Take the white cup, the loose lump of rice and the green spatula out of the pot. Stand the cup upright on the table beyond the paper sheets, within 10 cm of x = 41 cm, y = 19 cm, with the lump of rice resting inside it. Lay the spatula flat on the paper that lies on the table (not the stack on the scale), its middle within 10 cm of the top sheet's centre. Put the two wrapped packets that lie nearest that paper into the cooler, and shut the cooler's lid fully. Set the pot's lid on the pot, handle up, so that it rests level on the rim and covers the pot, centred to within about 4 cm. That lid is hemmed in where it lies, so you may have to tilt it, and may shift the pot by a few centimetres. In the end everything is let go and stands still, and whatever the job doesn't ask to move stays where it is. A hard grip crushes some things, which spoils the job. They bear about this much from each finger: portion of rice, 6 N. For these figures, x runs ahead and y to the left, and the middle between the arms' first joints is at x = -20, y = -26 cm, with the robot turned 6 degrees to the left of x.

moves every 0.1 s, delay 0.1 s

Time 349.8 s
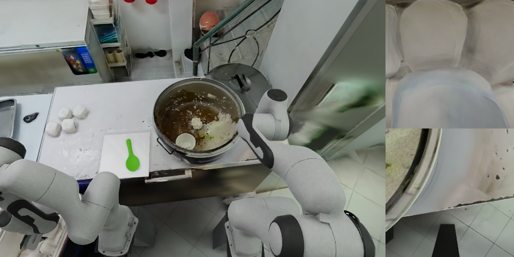C559 R578726376500600500600500495046e575639261 L326818289510599498518500598079e355666311

hold
L500476500
L500452500
L501435502
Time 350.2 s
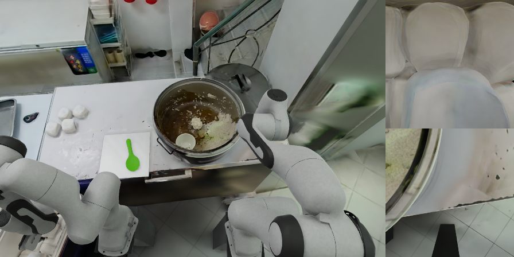C559 R578726376500600500600500495046e575639261 L325813288509600498518500598079e359662311

L503439501
L502445500498501497500
L500443503498502496500
L497445514496506493500
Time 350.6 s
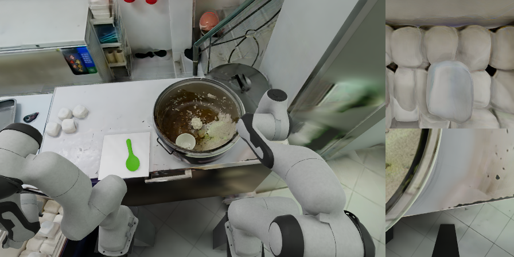C559 R578726376500600500600500495046e575639261 L325785290511599497520500598079e383643309

L495449519494509490500
L491460524491511488500
L488469526490512488500
L489479526490513488500
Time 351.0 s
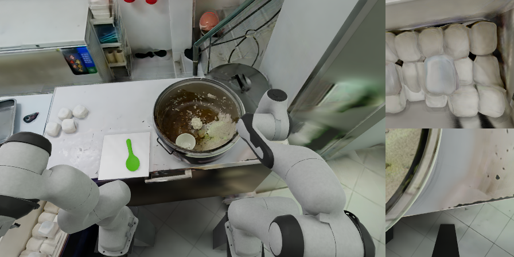C559 R578726376500600500600500495046e575639261 L322769298523597488534504594079e396637300

L489482527491513488500
L488482526492512487500
L488482525492512487500
L488482527491512488500
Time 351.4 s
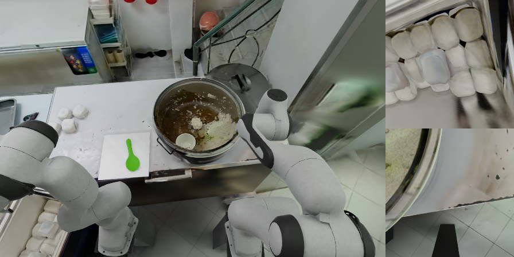C559 R578726376500600500600500495046e575639261 L318761310535589470553507585079e393640312

L489482527491512488500
L488481526492512488500
L487482526492512488500
L487482527492512488500
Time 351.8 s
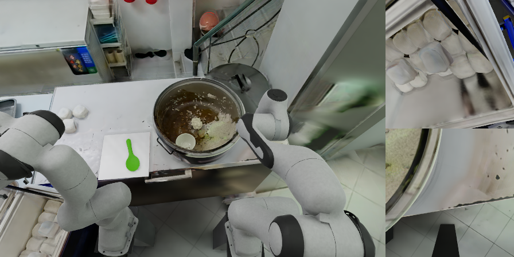C559 R578726376500600500600500495046e575639261 L314754321542577453569506572079e388645326

L487481526491513487500
L486481525491513488500
L486481525491512488500
L484483523491512488500
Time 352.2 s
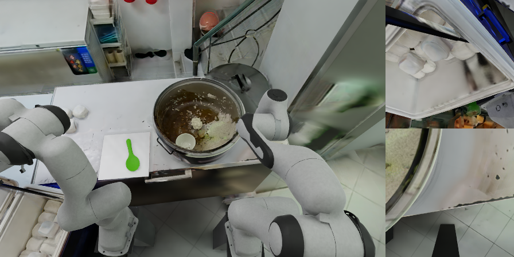C559 R578726376500600500600500495046e575639261 L309747333544563436582500557079e384654338

L482485522491512488500
L479488520491513488500
L479488519491513488500
L476490516491512489500
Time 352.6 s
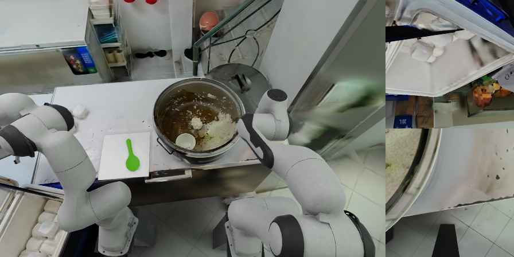C559 R578726376500600500600500495046e575639261 L302742342540547421591490540079e379665347

L475491515492512489500
L472494513492513488500
L472495512491513488500
L470497510491512489500
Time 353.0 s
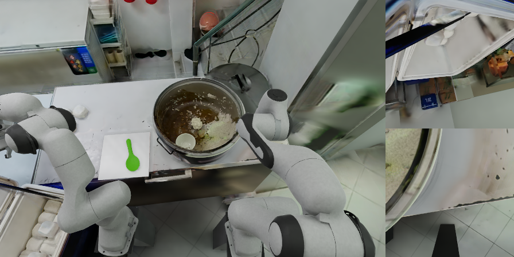C559 R578726376500600500600500495046e575639261 L292739348531531410594476524079e373678353

L469498509491512489500
L466499507491513489500
L466501506491513489500
L465503505492513489500
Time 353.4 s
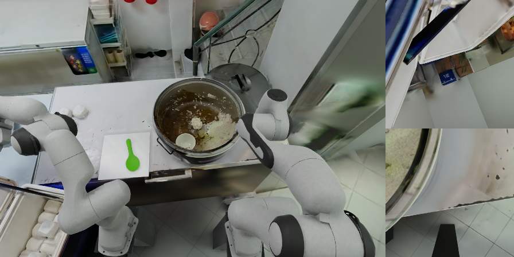C559 R578726376500600500600500495046e575639261 L277740352515513402591460508079e367694356

L464503505492513489500
L464501502492513489500
L465502500491513489500
L471500486493510492500
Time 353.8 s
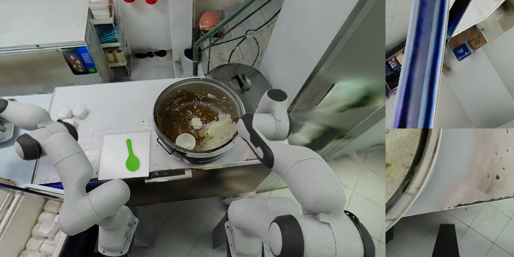C559 R578726376500600500600500495046e575639261 L262743353497501400583444497079e363703355

L478498476495507495500
L483497473497505496500
L490496479498503498500
L497498484
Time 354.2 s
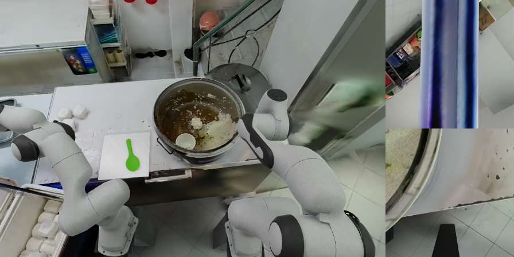C559 R578726376500600500600500495046e575639261 L255743344490498401579439493079e362701354

L500497486
L499496488
L499496490
L499497493
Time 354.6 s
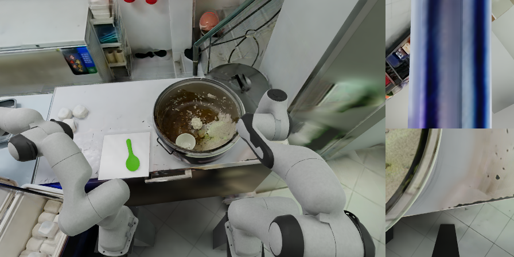C559 R578726376500600500600500495046e575639261 L254743338490497401579439494079e362697353

L499498493
L499497493
L498497493
L498497494
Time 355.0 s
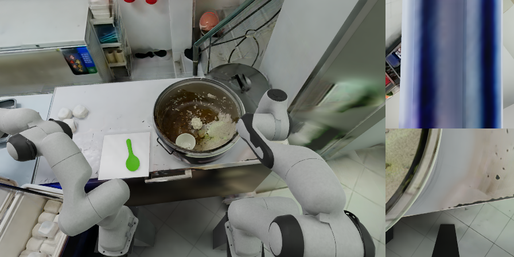C559 R578726376500600500600500495046e575639261 L254743335490497401579439494079e362696353

L499497497
L500497499
L500497501
L500497501
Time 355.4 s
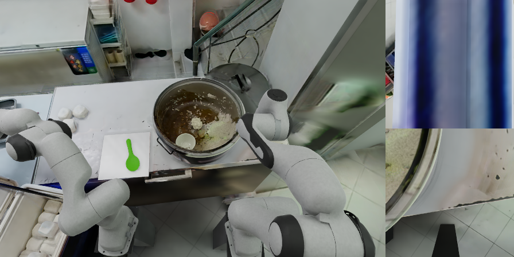C559 R578726376500600500600500495046e575639261 L254743334490497401579439493079e362695352

L500498501
L500498500
hold
hold
hold
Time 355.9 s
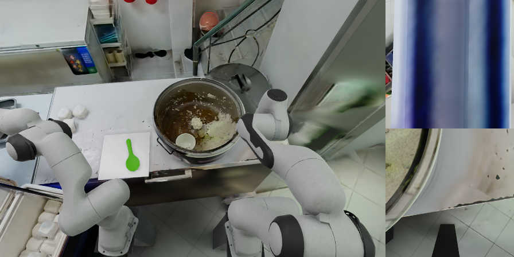C559 R578726376500600500600500495046e575639261 L254742334489497401579439494079e363694352

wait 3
L511490499501500507482
L523481497502500515482
L533477495503501517495
L535479495503500516508
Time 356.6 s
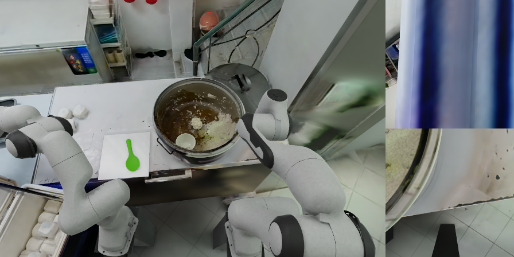C559 R578726376500600500600500495046e575639261 L261736333490497401589455492061e367686353

L520490496502500509500
L520492496502500510500
L525491495502500515500
L523491495501499509500
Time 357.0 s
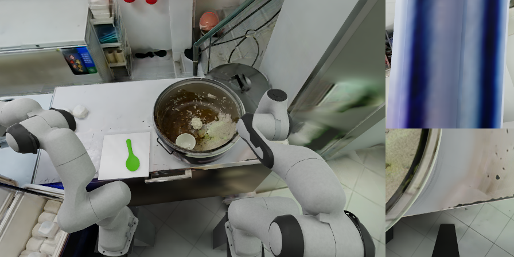C559 R578726376500600500600500495046e575639261 L269732331490499401595470490061e374677353

L524493495502499509500
L526494495503500515500
L524495495502500509500
L526495495503500509500
